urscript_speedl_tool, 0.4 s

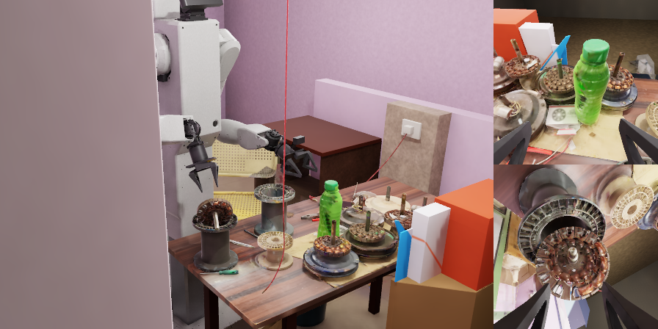R -130 697 1686, 31 87 -37, 95 -32 4, 53. L 230 715 1876, 62 38 -68, -74 1 -67, 89. Camera 970, 0 34 94, 100 0 0

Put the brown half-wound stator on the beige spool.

speedl(in_tool([0.010, -0.010, 0.120, 0.01, 0.01, 0.02]), a=5) # right
rq_move(102) # right
speedl(in_tool([0.000, 0.000, 0.000, 0.00, 0.00, 0.00]), a=5) # left
rq_move(2) # left
